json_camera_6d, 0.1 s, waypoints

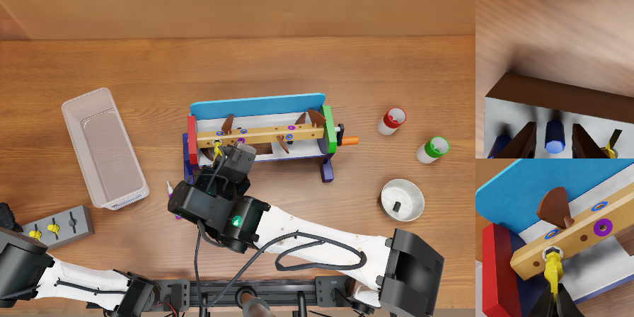R -41 2 746, -8 -62 78, 88 32 35, 3. L -550 177 838, 0 34 94, 85 -50 17, 25. Camera 917, 1 -33 -94
{"right": {"position": [-0.041, 0.002, 0.746], "rotation": [0.470, -0.716, -0.515, 0.878, 0.324, 0.351], "gripper": 0.003}, "left": {"position": [-0.550, 0.177, 0.838], "rotation": [-0.528, -0.799, 0.288, 0.849, -0.498, 0.174], "gripper": 0.025}}

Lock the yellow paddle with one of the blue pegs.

{"right": {"position": [-0.041, 0.002, 0.747], "rotation": [0.476, -0.713, -0.514, 0.875, 0.327, 0.357], "gripper": 0.000}, "left": {"position": [-0.550, 0.178, 0.838], "rotation": [-0.530, -0.800, 0.281, 0.848, -0.498, 0.181], "gripper": 0.024}}
